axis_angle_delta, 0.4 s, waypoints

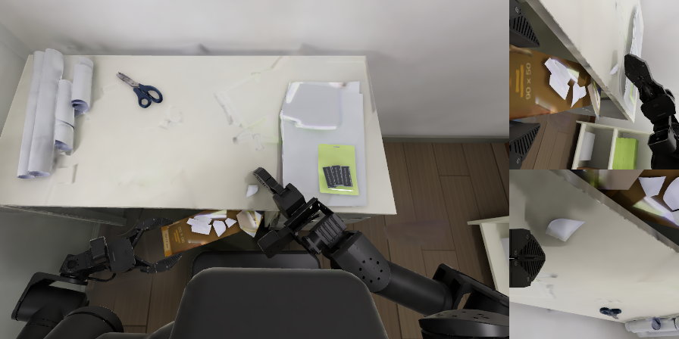R 356 -2 36, 68 52 -52, 38 35 86, 0. L 182 224 -24, 35 -86 -36, -92 -39 4, 90. Camera 147 9 724, 30 0 -95, 1 -100 0

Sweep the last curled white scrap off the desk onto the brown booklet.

right position: -0.2 -0.4 -0.2; rotation: 0.02 0.01 -1.00 1.0
left rotation: -0.32 0.94 -0.13 0.1; gripper: 7.0
